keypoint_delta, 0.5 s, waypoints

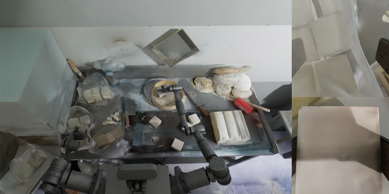R 166 1351 892, -13 87 47, 97 0 26, 72. L -489 1252 453, -4 84 54, 100 1 5, 78. Camera 1400, 1 85 52, 100 -1 0

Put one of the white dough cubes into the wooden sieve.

R500509500505501500496501499 L500500500500500500500500500
